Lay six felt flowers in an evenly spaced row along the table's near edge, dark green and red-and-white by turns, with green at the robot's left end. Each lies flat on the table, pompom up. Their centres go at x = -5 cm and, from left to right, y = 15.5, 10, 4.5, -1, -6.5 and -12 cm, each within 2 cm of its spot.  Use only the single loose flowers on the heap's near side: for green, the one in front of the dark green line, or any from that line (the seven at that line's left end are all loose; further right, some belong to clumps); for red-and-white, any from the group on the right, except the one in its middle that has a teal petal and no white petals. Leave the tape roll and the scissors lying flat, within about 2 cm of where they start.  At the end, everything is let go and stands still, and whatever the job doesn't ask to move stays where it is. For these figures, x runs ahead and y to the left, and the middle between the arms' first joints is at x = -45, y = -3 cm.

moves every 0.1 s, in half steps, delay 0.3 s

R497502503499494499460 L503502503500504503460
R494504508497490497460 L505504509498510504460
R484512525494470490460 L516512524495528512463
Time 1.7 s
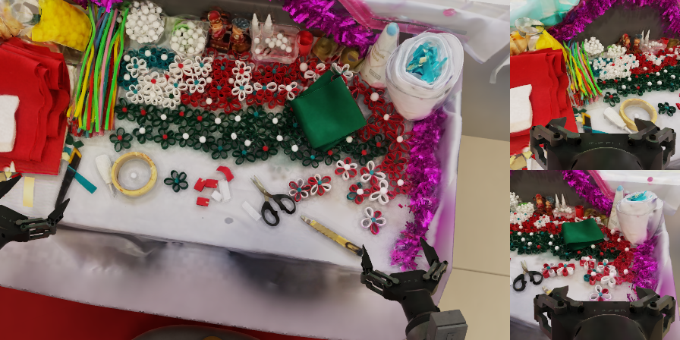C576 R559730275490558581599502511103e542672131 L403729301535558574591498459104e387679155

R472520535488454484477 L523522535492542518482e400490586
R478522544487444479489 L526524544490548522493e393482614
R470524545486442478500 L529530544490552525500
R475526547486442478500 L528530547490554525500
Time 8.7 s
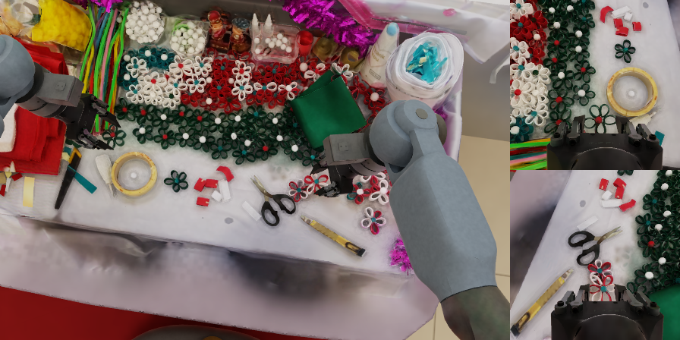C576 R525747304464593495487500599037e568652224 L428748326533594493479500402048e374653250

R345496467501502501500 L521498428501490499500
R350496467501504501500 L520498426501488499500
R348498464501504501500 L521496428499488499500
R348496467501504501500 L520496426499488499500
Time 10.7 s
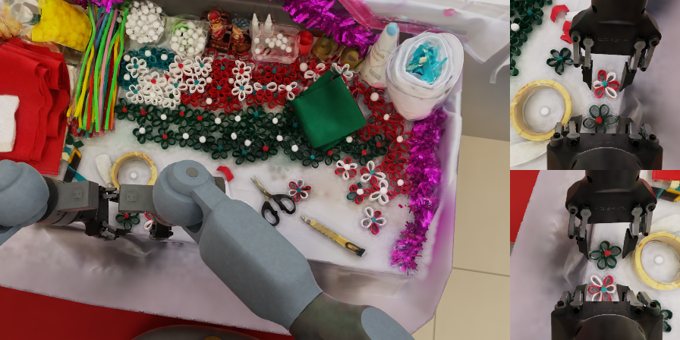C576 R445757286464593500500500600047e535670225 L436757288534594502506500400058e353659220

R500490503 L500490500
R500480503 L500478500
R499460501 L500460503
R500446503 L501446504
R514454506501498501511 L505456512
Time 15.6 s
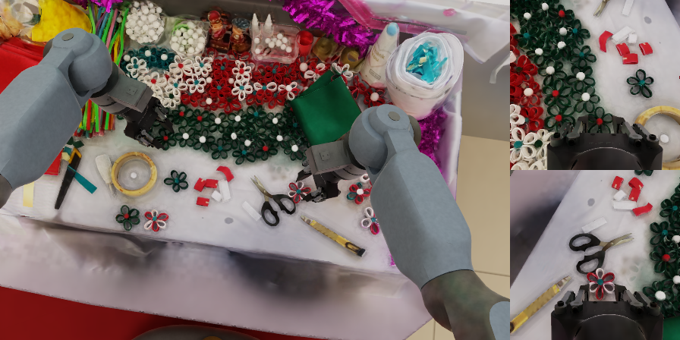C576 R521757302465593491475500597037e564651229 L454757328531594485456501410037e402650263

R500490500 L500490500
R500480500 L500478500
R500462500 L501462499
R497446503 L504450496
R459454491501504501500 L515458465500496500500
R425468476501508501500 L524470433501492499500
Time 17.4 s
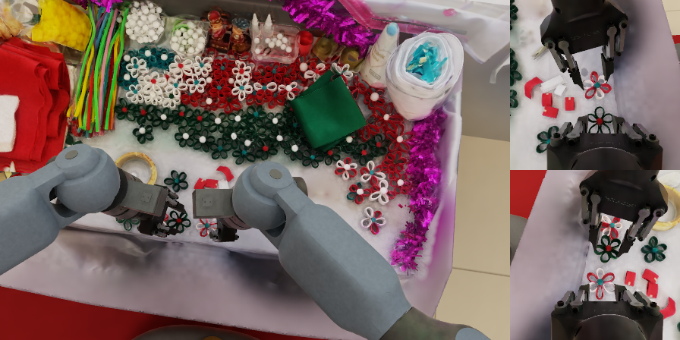C576 R475753284464593499495499600037e560661220 L464753284533594492475501403037e367659238

R499506499500500500514 L501504501500498500514
R499502499500500500512 L503502500500498500512
R499502499500500500509 L503500500500500500509
hold
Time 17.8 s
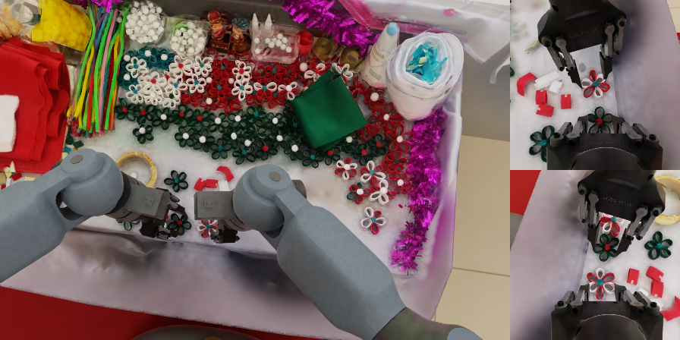C576 R475757283464593499496500600039e559663220 L463757284533594492475500403038e368662237

hold
hold
hold
R499492499 L500492500
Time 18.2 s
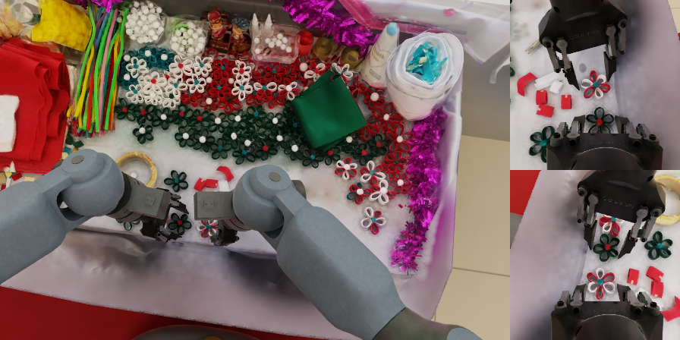C576 R475757283464593499496500600048e559663220 L464757284533594492475500403048e369662237

R499482499 L500482500
R503464500 L499464501
R509450508 L498452504
R538452522500502500506 L498456515501502499510
R566462535501504501506 L497466524500506497510
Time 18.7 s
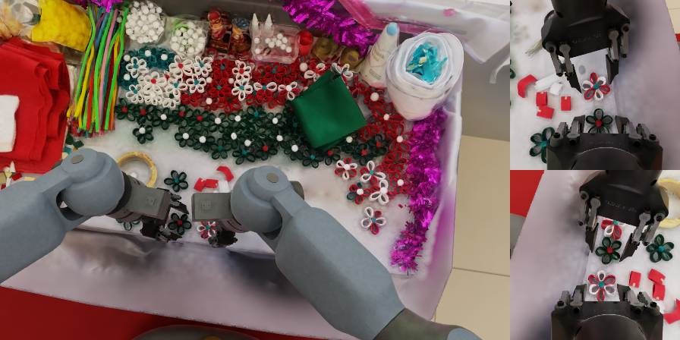C576 R474755282464593498495500600048e560662220 L464755283533594492475500403048e368661237

R606480550501508499505 L491482535500508500507
R624492555501508499500 L485494543501508501500
R635496559501510499500e531482486 L486500545500508500500
R637498558500512500500e525484489 L483502542499508501500
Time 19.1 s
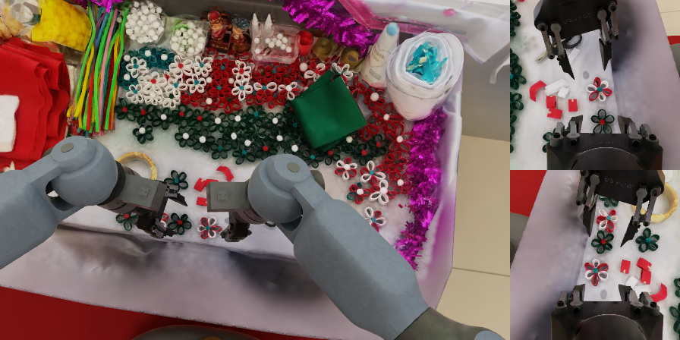C576 R483748286463593498496500600053e565658220 L463747286533594491472500404056e367658240

R633500556500510500500 L485502543500508503500
R634500555499510499500 L488502543501510501500
R635494562501512499500 L485502543500510500500
R637496560501512499500 L483504544500508500500
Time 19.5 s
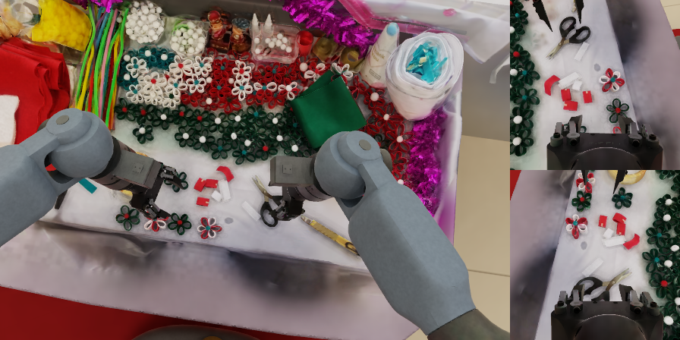C576 R508747296463593501501500600054e571654218 L461747295532594488466500406057e370656244

R632498552499510499500 L483504542499508501500
R622496550500510500500 L485502537500508503500
R579496537500508500500 L488502529
R548498521500506500500 L492502515
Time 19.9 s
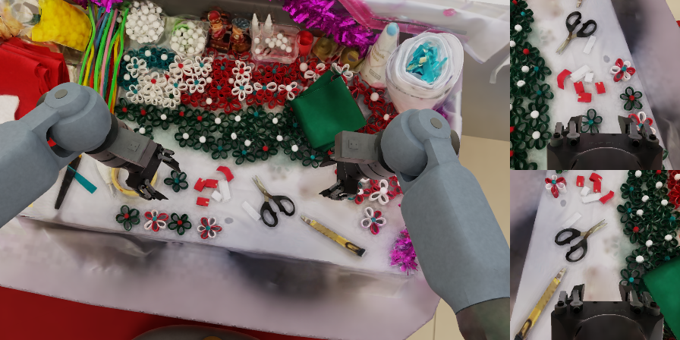C576 R534748307464593503507500600054e572650221 L459747303532594486458501409057e374654249

R515496511 L497502503
R505496506 Le498490507
R501494504 Le498490507
R500494506 L496500501
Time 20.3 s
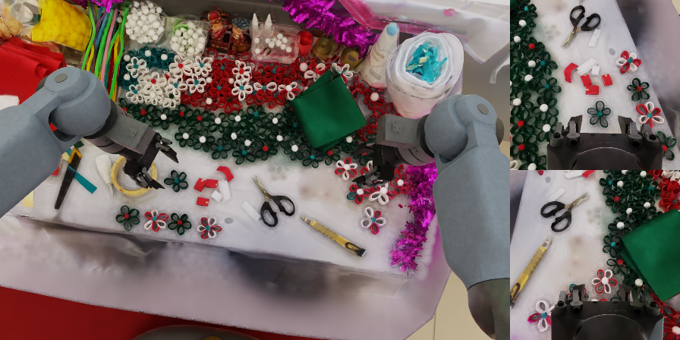C576 R548748312464593504510500599054e570647226 L457747307531594486456500410057e377653252

R500494506 L494502502
R500494506
R498496504
hold
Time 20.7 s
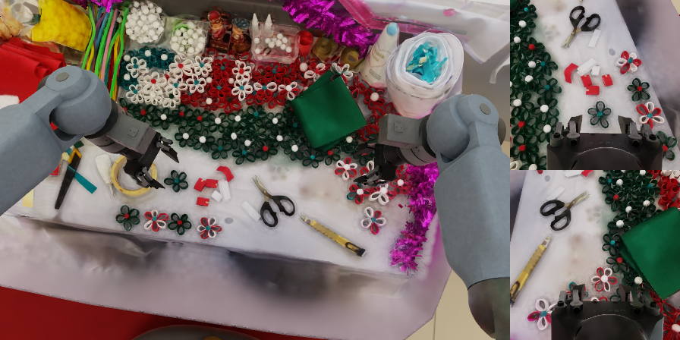C576 R548748312464593504511500599054e570647226 L457747307530594486456501410057e377652253

hold
hold
hold
R490510501 L509510498
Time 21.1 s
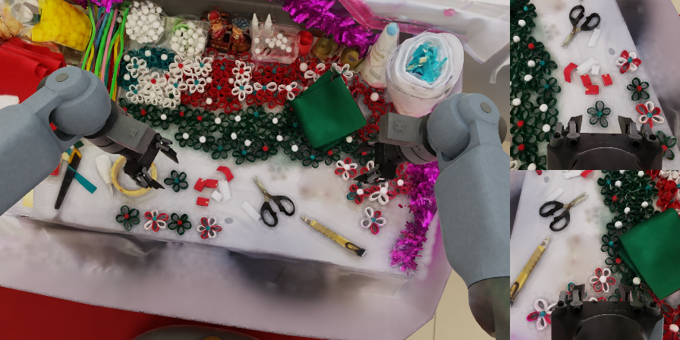C576 R548747313464593504511500599054e570647226 L457747307530594485456500410057e377652253

R481520503 L517520493
R479530503 L520528490
R485536498 L516534488
R496538493 L507532493
R502536493 L503532495
R505528493 L500524497
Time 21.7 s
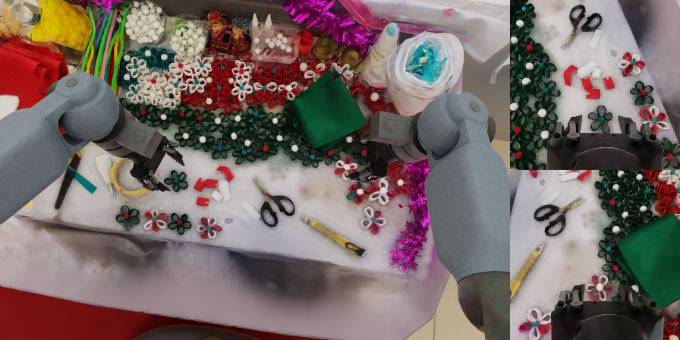C576 R544750315463593505511499599054e567648228 L460751307531594486456501410057e379654253

R505522493 L500518497
R503514495 L500510497
R503512495 L502508496
R502508496499500499482 L502504496499502499476
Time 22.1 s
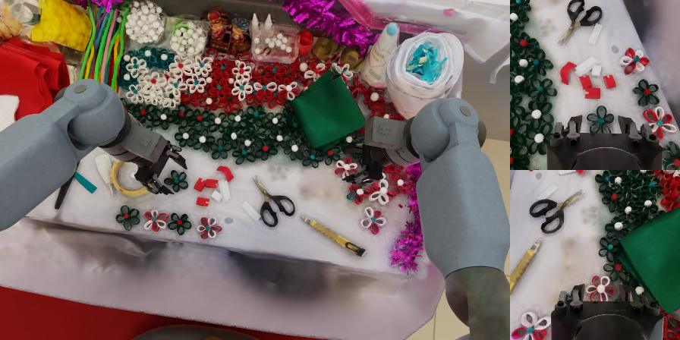C576 R544755315463593505511499599054e564650229 L460756306530594486456501410057e382655252

R500506494499500499482 L502502496499502499476e500492506
R502504496499500499486 L503502497500502500482e498492507
R503504495 L499500501501502501495
R503504495499500499495
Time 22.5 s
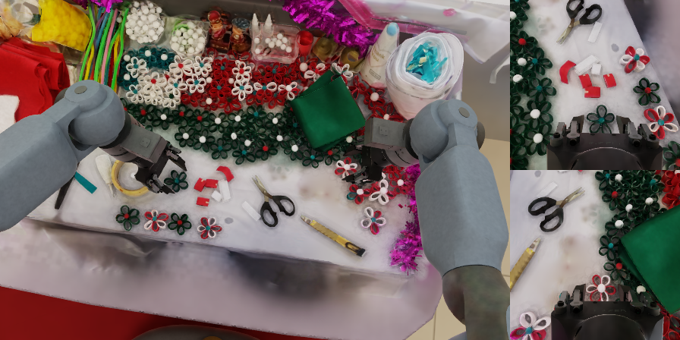C576 R544756314464593505511499599045e563650230 L461757306531594485456500410045e382656252

R502502496
R501502499500500500506 L501500499500500500506
hold
hold
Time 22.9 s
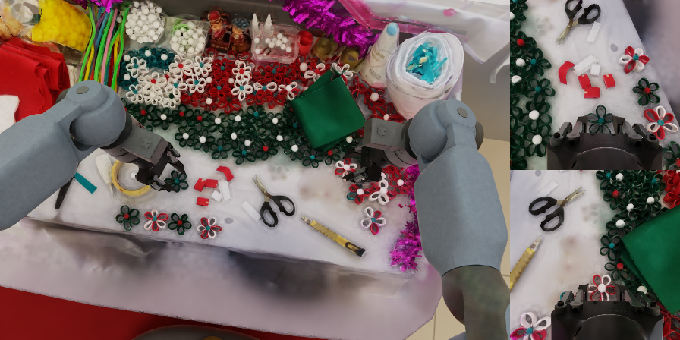C576 R544757314464593504511500599041e563650230 L460757306530594485455500411038e382655253

hold
hold
R500490500500500500504 L500490500500500500504
R500482500 L500482500
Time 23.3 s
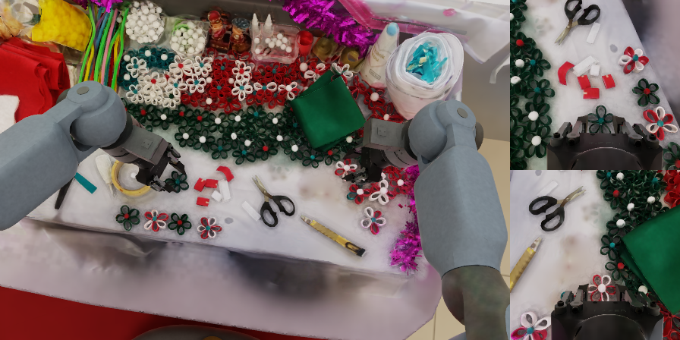C576 R544757314464593504511500599041e564650230 L461757306530594485455500411038e382655253

R497464500 L503464500
R493450501 L504452499
R467454484501494501500 L522456486501494499500
R443466465501490501500 L539468471500490497500
R406482436501484501500 L561486446499486499500
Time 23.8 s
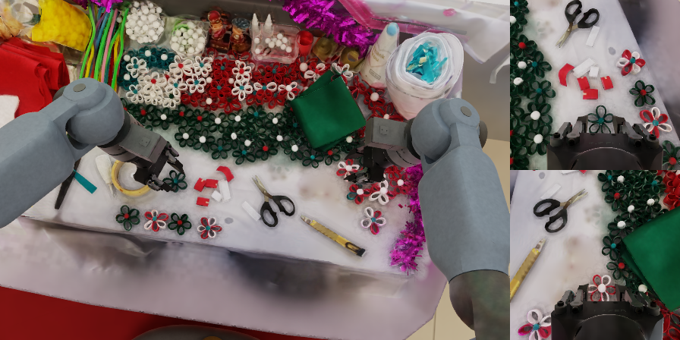C576 R544753313465593503511501599041e567649227 L460753305530594485456500410038e380654253

R387492421501482501500 L573494435499482499500
R376496412501478501500 L579498427499482499500
R378496411501478501500 L582498427500482497500
R382496412501480501500 L581498428500482497500
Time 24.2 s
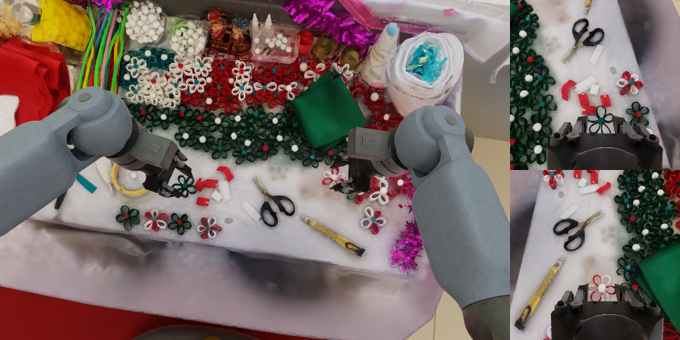C576 R533747305464593502505500600041e573650220 L468747300531594489465500406038e378654251

R383500414500480503500 L578500428499482499500
R408508432500484503500 L564508443499486499500
R432516451500488500500 L548516457499490499500e573612384
R465528475500494500500 L525532467495490497500e552574414
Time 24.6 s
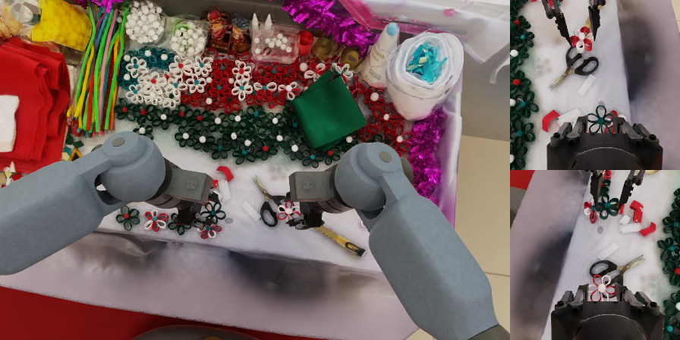C576 R510748287464593497492500600041e575653213 L483748287532594494479500402038e381662245

R484534491 L509540484497496497500
R500534500 L499536501
R500530500 L499532499
R497520500 L500522497
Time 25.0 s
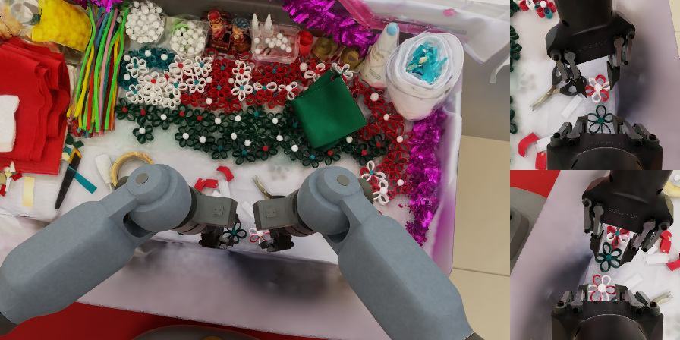C576 R499752279464593495485500599041e573656212 L491751280534594495485501401038e391677230

R497512500 L499514499
R497504500500500500514 L500506497497500500514e512510487
R497500500500500500512 L503502497499500499512e514512485
R497500500500500500509 L502502496499498499509
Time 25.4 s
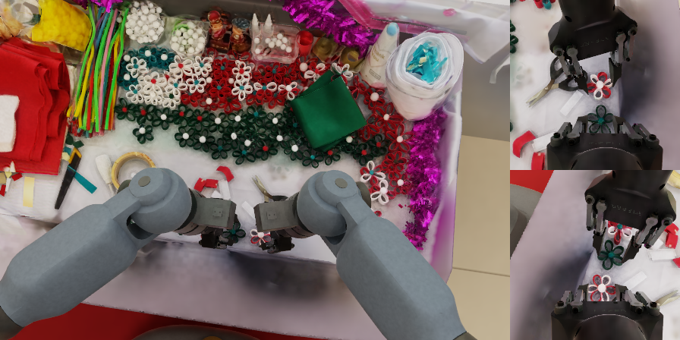C576 R499757279464593495485500599041e572658212 L490756280533594496485501401038e392678229

L500502497
hold
hold
hold
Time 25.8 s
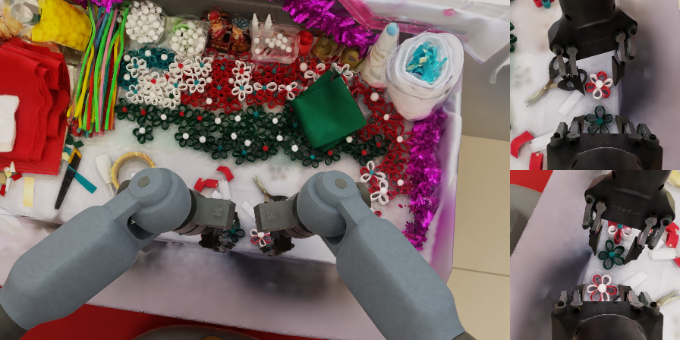C576 R499757279464593495485500599052e572658212 L490757280534594495485500401049e393679227

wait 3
R500490500 L500490497
R500478500 L499480499
R501458501 L497460503
R504442504 L493446507
R511444509503508500500 L467446514503498500500
R519454507503514500500 L437456516503494500500
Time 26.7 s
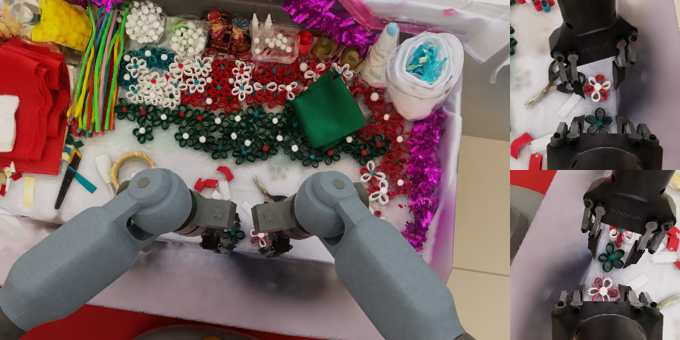C576 R499755278464593494485501599052e572657211 L491754279534594495486500401049e392679227

R532468503501522501500 L394472522500490500500
R537476499500528500500 L374480521500488500500
R543482497500532500500 L360486526501488501500
R541482498501532501500 L364484522500488500500
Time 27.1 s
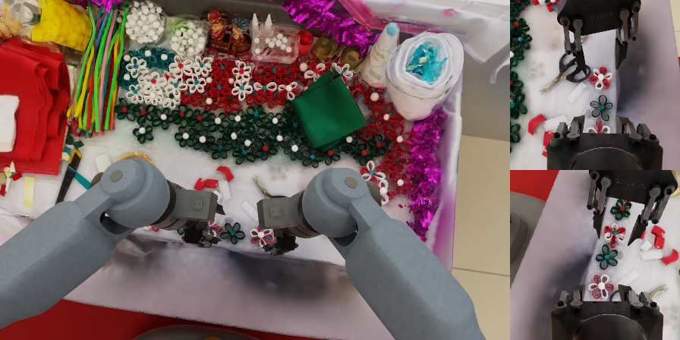C576 R502745279464593497492500600052e577654209 L481745282534594496488500401049e384676227

R543482497500530500500 L363484523500488500500
R541482498500530500500 L361484524500488500500
R538480501501528501500 L370486522500488500500
R538484498500528500500 L375488522500488500500
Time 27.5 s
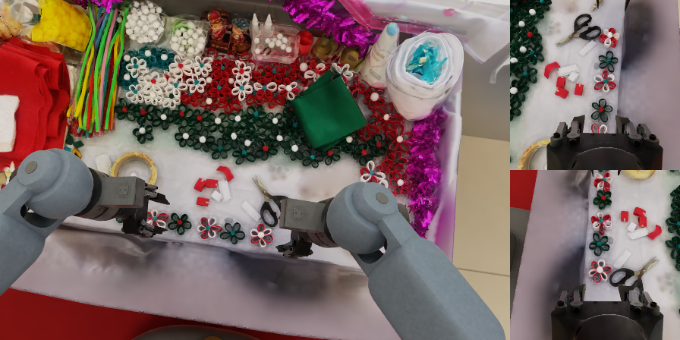C576 R510742278465593505515500599052e582652201 L454742287534594499497500400049e367671220

R526488499500518500500 L416494513500492500500
R514492498500510500500 L447498510500494503500
R508496500e499506487 L484500501e486486502
R504496502 L493500501e490488504
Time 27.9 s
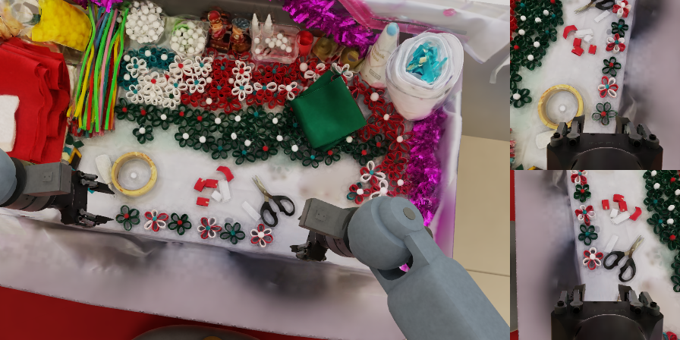C576 R517739278466593512533500594052e585651194 L429739291534594502505500400049e355664213

L496500501
hold
hold
hold
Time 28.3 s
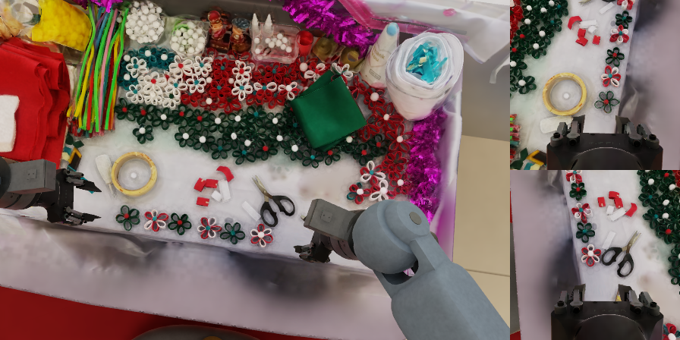C576 R519739278467593513536500593052e586651192 L426739292534594502506500400049e352662213

hold
hold
hold
hold
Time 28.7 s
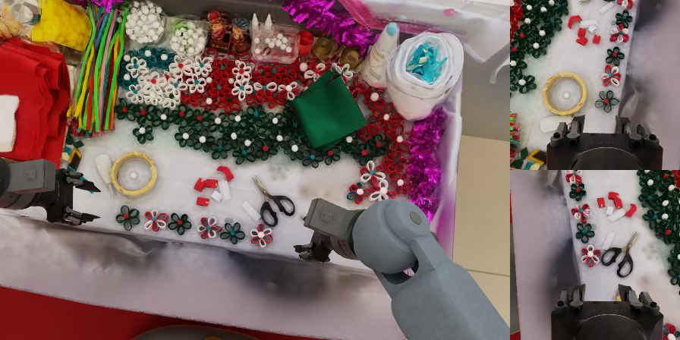C576 R519738278467593513536500593052e586652192 L425738292534594502506500400049e352661213

hold
hold
hold
hold
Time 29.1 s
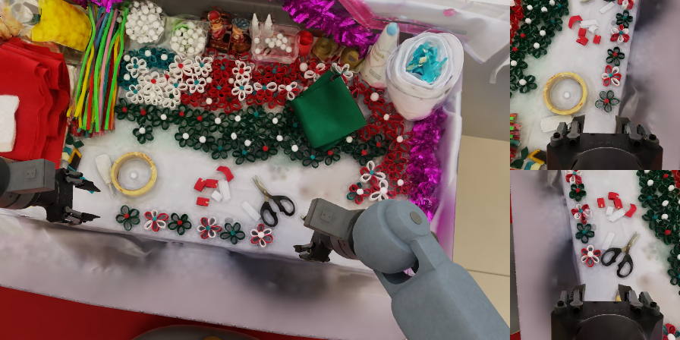C576 R518738278467593513536500593052e586652192 L425738292534594502506500400049e352661213

hold
hold
hold
hold
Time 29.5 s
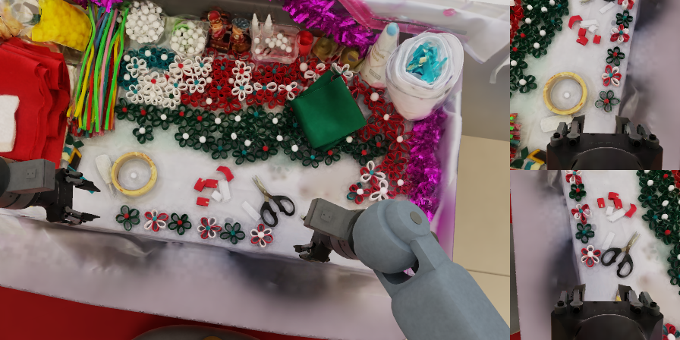C576 R518738278467593513536500593052e586652192 L425738292534594502506500400049e352661213

done
